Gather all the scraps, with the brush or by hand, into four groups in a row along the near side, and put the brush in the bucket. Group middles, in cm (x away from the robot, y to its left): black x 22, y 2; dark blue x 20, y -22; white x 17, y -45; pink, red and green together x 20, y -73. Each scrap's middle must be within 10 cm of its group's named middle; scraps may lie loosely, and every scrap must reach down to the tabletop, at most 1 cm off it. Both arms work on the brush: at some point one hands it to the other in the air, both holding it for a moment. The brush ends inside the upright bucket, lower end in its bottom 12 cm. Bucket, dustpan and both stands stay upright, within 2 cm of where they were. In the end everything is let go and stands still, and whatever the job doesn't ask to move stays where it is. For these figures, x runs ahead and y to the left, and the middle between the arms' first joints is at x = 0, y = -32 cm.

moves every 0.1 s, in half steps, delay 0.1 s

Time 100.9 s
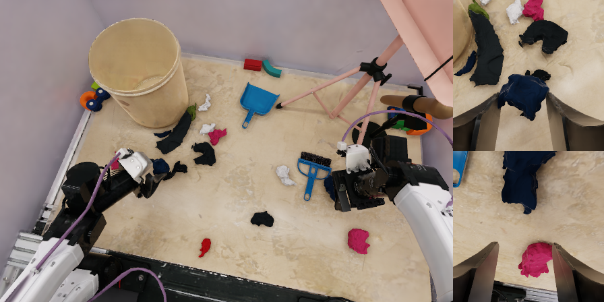C572 R584671269497599511598501518057 L456662292565541564567507426047

R487508537508480500500 L556490461504528499500
R486508535508482500500 L555494459502528502500
R486508533506484501500 L557494459500526502500
R486508535506484501500 L568504450496530503500
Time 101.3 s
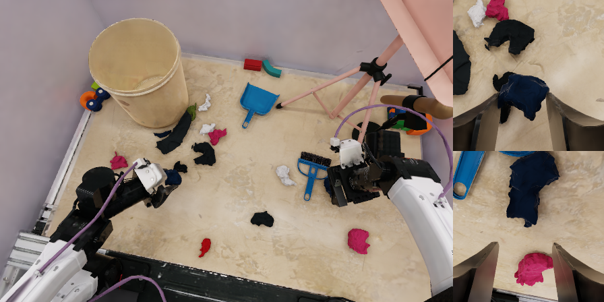C572 R583672273496599513597501525057 L465664284573544552556505417047

R486510535507484503500 L569514448493530505500
R488506525505486503500 L545508469494520503500
R491504518505490503500 L539518478494516503500
R494502513504492501500 L534520487494514501500
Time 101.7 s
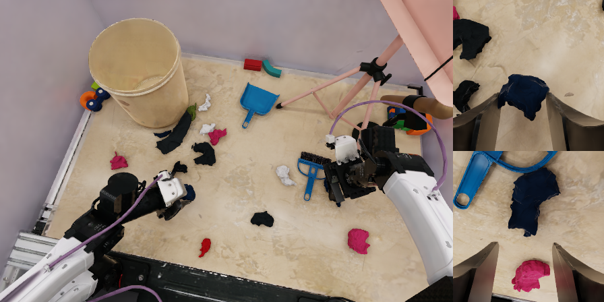C572 R582673276495599514596501529057 L474670275578551537542502409047

R494502509504492501500 L533514490498514498500
R494502509504492501500 L528510499503512493500
R494502509504492501500 L522500510510508490500
R493502507502494502500 L523496512512506488500
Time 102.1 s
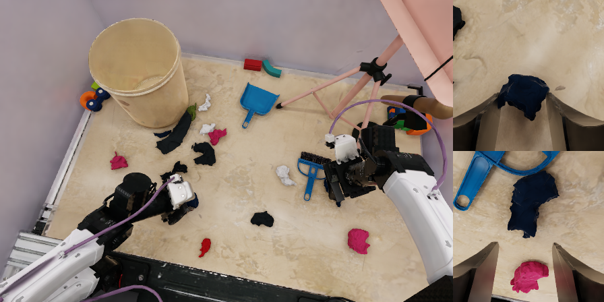C572 R582673277495599515595500530057 L476678272576558529538496408047

R495502505 L523494512512506488500
L523486516515506485500
L524484518516506487500
L523482516516506487500
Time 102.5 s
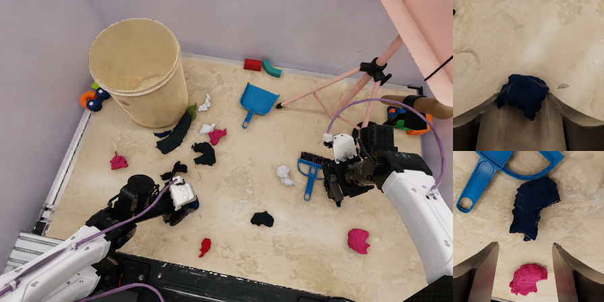C572 R581673278494599515595500532057 L475683271576559528538495408047

L524478518516506487500
L521480516514506487500
L519486513512506488500
L516490509510506490500
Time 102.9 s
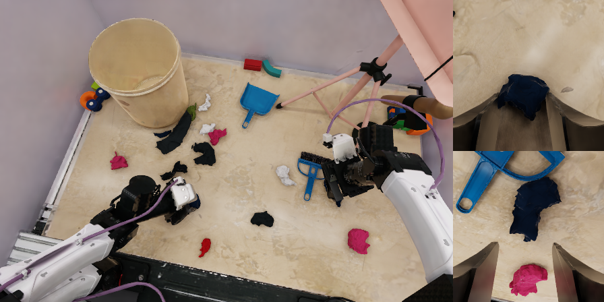C572 R581674278494599515595501533057 L476684272577557529538497408047

L514490508508506490525
L511490504507504493525
L509490502505504495521
L506490501505504495500
